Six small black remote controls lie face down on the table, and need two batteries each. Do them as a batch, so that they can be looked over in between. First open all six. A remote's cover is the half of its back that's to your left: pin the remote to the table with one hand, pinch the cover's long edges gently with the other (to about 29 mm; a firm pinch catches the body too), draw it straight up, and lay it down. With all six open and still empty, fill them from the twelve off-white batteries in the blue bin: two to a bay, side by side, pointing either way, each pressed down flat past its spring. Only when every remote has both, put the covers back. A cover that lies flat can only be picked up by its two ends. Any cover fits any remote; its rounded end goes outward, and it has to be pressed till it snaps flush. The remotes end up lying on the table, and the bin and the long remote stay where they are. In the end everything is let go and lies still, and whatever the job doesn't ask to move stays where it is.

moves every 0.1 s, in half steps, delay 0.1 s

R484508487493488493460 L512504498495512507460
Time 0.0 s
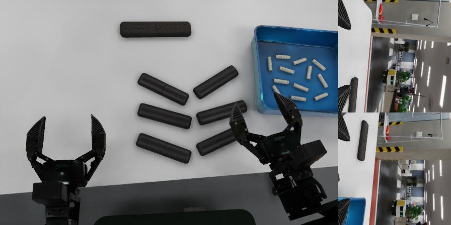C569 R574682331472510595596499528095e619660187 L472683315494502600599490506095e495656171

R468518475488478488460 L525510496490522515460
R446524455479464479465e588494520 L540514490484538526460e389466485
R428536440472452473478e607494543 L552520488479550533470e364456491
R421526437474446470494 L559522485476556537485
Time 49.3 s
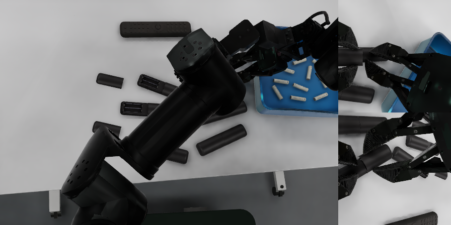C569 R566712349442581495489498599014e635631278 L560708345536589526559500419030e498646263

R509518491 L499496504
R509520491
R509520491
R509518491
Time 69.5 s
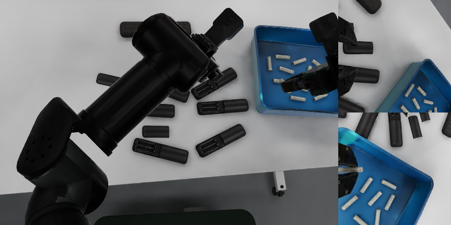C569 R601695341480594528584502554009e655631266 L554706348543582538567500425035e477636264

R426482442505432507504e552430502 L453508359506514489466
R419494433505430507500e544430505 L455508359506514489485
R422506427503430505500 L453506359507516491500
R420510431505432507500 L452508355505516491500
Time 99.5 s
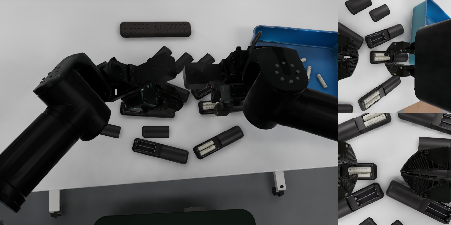C569 R560712328496600500489499599020e623631281 L537706326572568509513500401000e453637247

R498502498
R498502498
R498502498
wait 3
R508476503500506500500
R519452507502512500500
R561430526506528503500 L528502502499500508500
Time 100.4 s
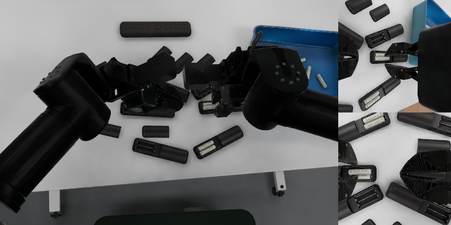C569 R562709328497600500492499600020e626630281 L537706326572568509513500401000e454637248

R595424537507542505500 L554504504498498514500
R616428546507552507500 L598498505501502518500
R617436545509552507500 L614500508501502522500
R625468544509554507500 L603500504499504518500
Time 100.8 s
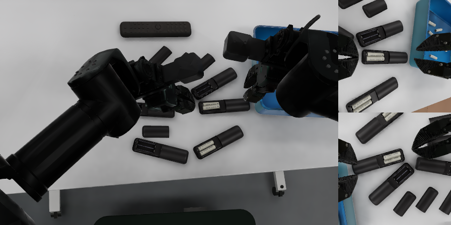C569 R580696335494600506521495598020e636626280 L548708327563577509515499401000e460638253

R631498543507554507500 L574506505500502516500
R636522539505556507500 L531516507500500510500
R633532541507556507500 L514514504
R634538539507554507500 L495520503
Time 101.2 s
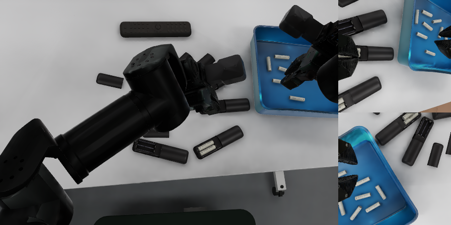C569 R605696345493599515556491582020e645629274 L560710327557582507513500401000e471639261

R634540537505554509500 L498520500
R628540536505552509500 L495520495
R616540534505548507500 L489524492
R580540521503538507500 L489522492
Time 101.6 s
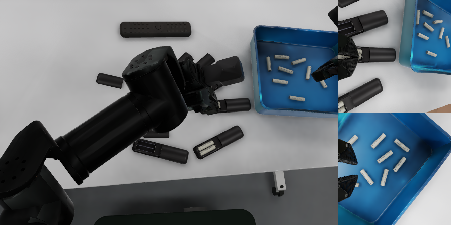C569 R631703353496597522582490557020e646636268 L561712328557582508513501401000e471639260

R547540511503530507500 L489520494
R516524502501516504500e470522497 L496502499
R504510499500506502500e480514499 L500490502
R496504499 L484476501499500496500
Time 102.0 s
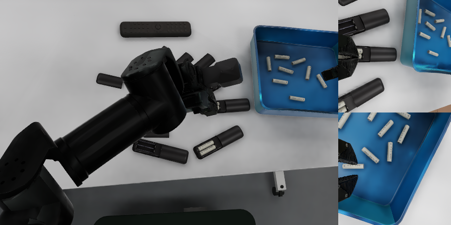C569 R640709356498597525591491542020e642640267 L560712327557582508513500401000e470639260

L471464502502500486500
L419474501503498480500
L384488492502498476500
L382504494501496482500e432500433
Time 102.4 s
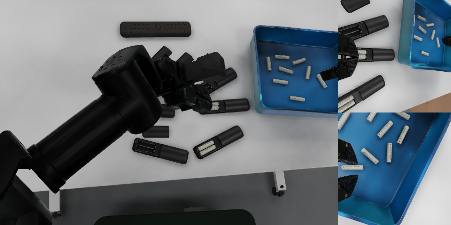C569 R640709356497597525591492541020e641641267 L549705327568573508512500401000e461638254

L408508494500496488500e457502449
L456506495499498494500
Re490506500 L480506499
Re490504500
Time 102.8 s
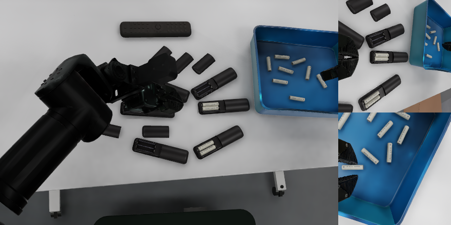C569 R641709356498597525591492541020e641641267 L537706326572569509513500401000e454638246

R496502497
hold
R504496501
hold
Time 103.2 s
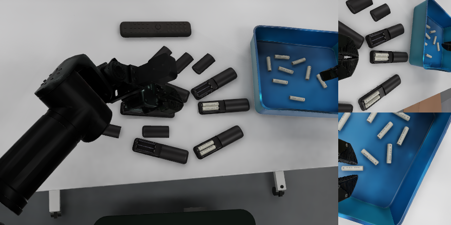C569 R640709356497597525591492541020e640641267 L537706326572569509513500401000e454638246

hold
hold
hold
R497518495500498500500
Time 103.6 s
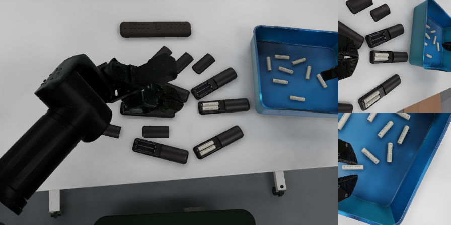C569 R640709356497597525591492541020e640642266 L537706326572569509513500401000e454638246

R495536493500496500500
R497536491
R499524494
R500512500
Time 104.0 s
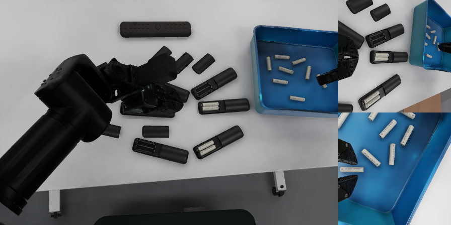C569 R640714355497597525590492543020e639644265 L537706326572569509513500401000e454638246

R500508500
R500504500500500500486
R500504500500500500486
R500502500500500500490e486506500
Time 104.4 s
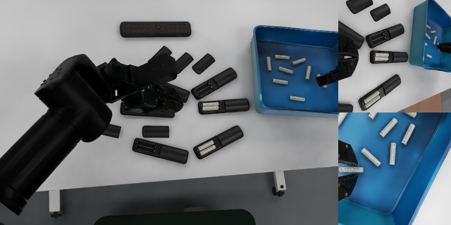C569 R640715354497597525590492543013e639644265 L537706326572569509513500401000e454638246

Re488506500
R496504499
hold
hold
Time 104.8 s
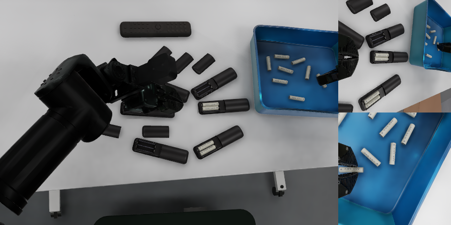C569 R640715355497597525590492543010e637645264 L537706326572569509513500401000e453638246

hold
R496474497 L499500504500486500500
R492448497 L499500508502472500500
R453432501504474503490 L497498506502456500500
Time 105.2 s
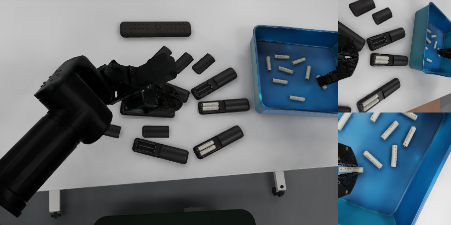C569 R639713353496597524590493543010e639644264 L536706327571569515521500402000e453638244

R415434499505448505490 L497500506500444500500
R388450489505436507504 L500500498498456498500
R381460483503434507500 L503500494498470498500
R377464481503434507490e504498499 L502500498500484500500
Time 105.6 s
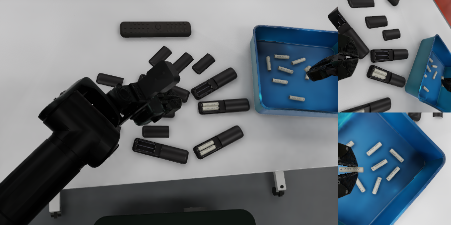C569 R620702352483596522570496571010e644642264 L535706329562569538552500415000e451642237

R377460485505434507490e497496508 L507498497
R375462485505434509504 L504498499
R371464484505434509500
R375482486505436509500
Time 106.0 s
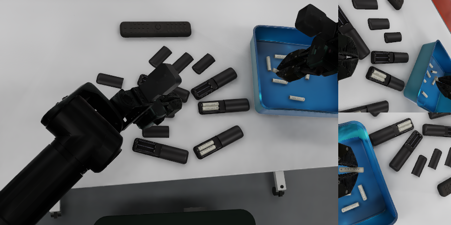C569 R592694347468594511524497597010e643640266 L535706329560569540555500417000e452643235

R377500485503434509490
R379526483503434509490
R379540485503436509504
R389550485503440509500e433480542
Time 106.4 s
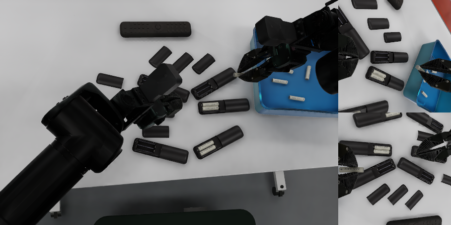C569 R566699343460591495476495597009e633638272 L536706329560569540556500417000e452643235

R397550488503444507500e420470546
R436544496504458503500
R464536500502470502500
R491520505500486502500
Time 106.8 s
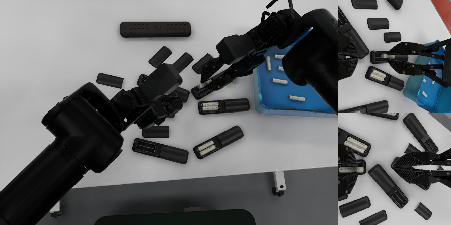C569 R552707341459590484448492585009e622635278 L536706329560569540556500417000e452643235

R497504504
R499496504502500500490
R497496504
R500498502502500500504
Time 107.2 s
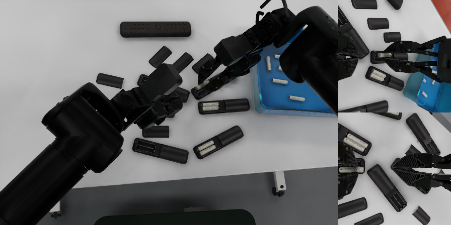C569 R551709341459589482445491583010e618633280 L536706329560569540556500417000e452643235

hold
R502500502500500500490
hold
R498498502500500500504
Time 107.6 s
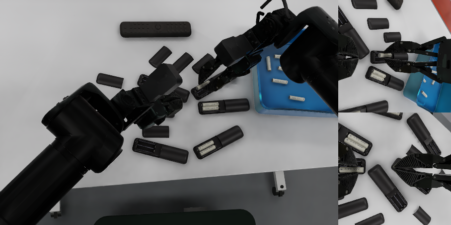C569 R552709341459590482445491583010e618633280 L536706329560569540556500417000e452643235

R496496501
R498498500500500500490
hold
R500500500500500500504
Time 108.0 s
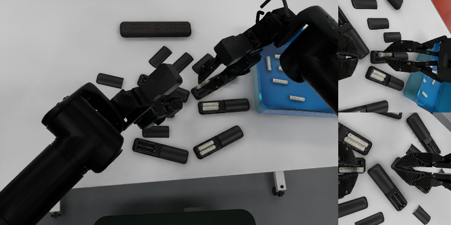C569 R551709341459590483445491583010e618633280 L536706329560569540556500417000e452643235

hold
R502502500500500500490
hold
R500500500500500500504
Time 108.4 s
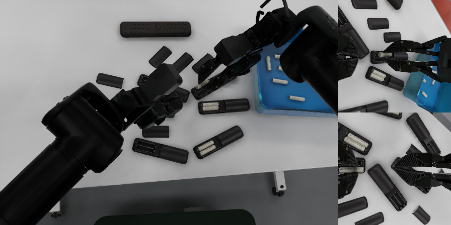C569 R551709341459590482445491583010e618633280 L536706329560569540556500417000e452643235

R502510500
R504520501500500500490
R502520500
R500512500500500498504
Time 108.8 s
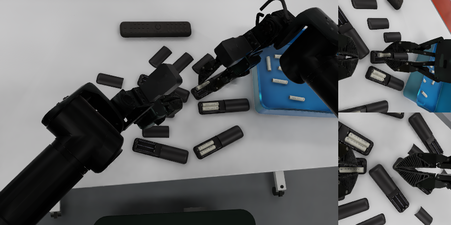C569 R552711341459589482445491583010e618633280 L536706329560569540556500417000e452643235

R501504504
R507502507500500500490
R509502507
R507502507500500500504
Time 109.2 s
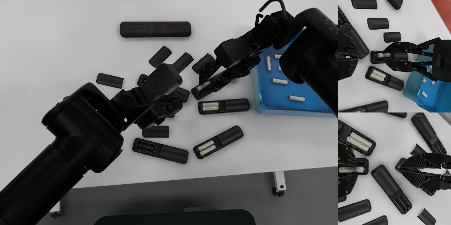C569 R553713342460590482445492583010e616632280 L536706329560569540556500417000e452643235

R503500505500500500514
R503498505500500500511e509488507
R502498502500500502509e509490505
R509500505
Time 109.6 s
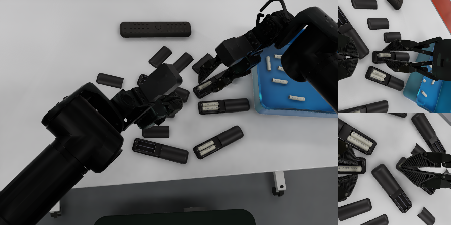C569 R553712343459589482445491583019e616631281 L536706329560569540556500417000e452643235

R506500503
hold
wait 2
R510476504502504498500 L520502515497500506500
R519454509502506498500 L540504530492500511500
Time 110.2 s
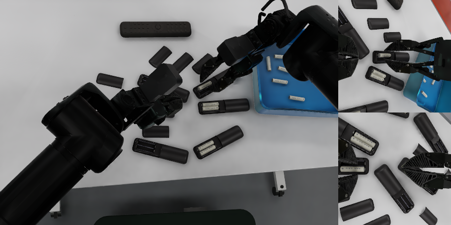C569 R554712343459590483446492584020e618630281 L536707329559570540556500417000e453643237

R555440523503514496500 L571498554492502515500
R587440538503524492500 L585498568491502519500
R610440548505530491500 L576498556492502515500
R608440547507530491500 L554502543492502513500
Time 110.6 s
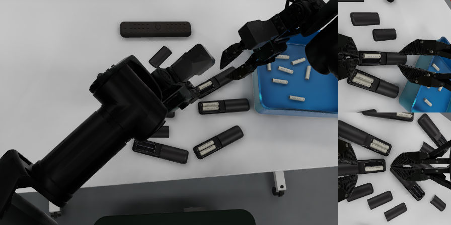C569 R567700349461592490457492590020e630629280 L548709338551579534556500417000e467644252

R616462548505530491500 L521514521495502509500
R620482551505530491500 L511512510
R622516551506532489500 L498518502
R617538553506532489500 L496520497
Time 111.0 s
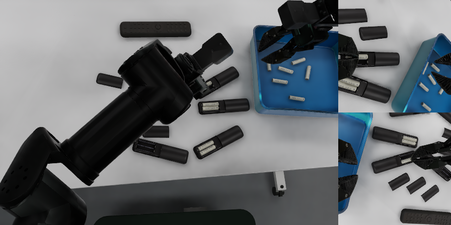C569 R590694360467594502476489597020e641627278 L553711342547582531555500416000e475643259

R609556543504530490500 L495520493
R603560540503528492500 L489526490
R573554528503522494500 L489524490
R542546517501518494500 L489520490
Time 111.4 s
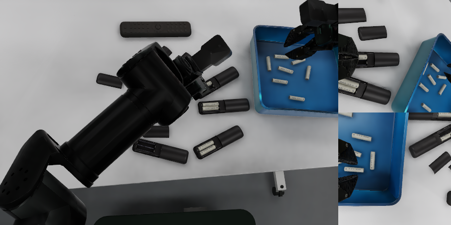C569 R613706370475596513498486599020e642626278 L553713342548582532554501416000e475643259

R513524506501508496500 L495502495
R502510498 L498490498
L489476492501498496500
R502504498 L484464487508500489500
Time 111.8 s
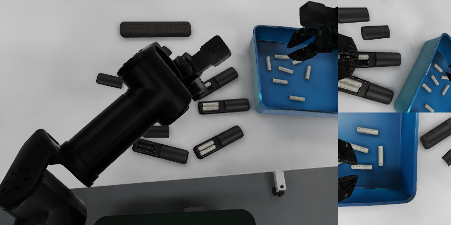C569 R614708371477596514501486599020e640627278 L553711341548582531555500416000e473643257

R502504498 L445476465513500482500
R502504498 L418490441514500478500
L412508440508498485500
L435508449505498491500
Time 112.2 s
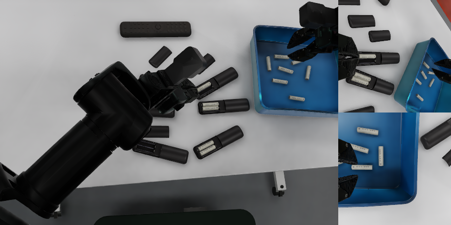C569 R614709370477596514501486599020e640627278 L543705335558572539555501416000e460644245

L468502473503500494500
L486506488
Le503506494
hold
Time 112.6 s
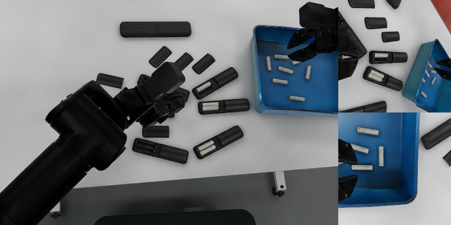C569 R615709370477596514501486599020e640627278 L537706330560569540555500416000e453644236

hold
hold
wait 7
R500516500
R500534500
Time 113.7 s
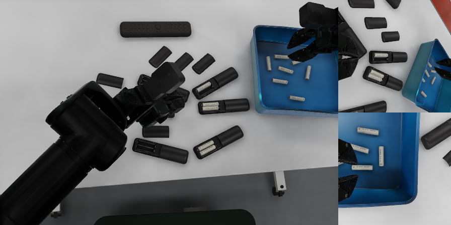C569 R615709370477596514501486599020e640627278 L537706330560569540555500416000e453644236

R498532498
R498520500
R498510502
R498504502
